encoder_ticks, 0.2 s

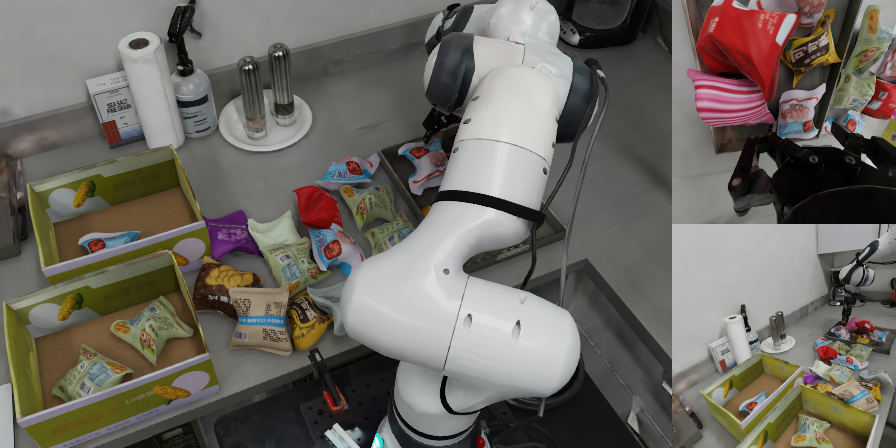R joints -43 61 9 -71 11 123 -49, 602 -369 97, 6 33 -94, -10 94 32, 88. Camera -301 267 1103, 59 -25 -76, -40 -92 -1
1560,2742,2146,1242,2174,3444,1486,88

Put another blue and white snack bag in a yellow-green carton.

1567,2753,2145,1236,2173,3484,1489,88
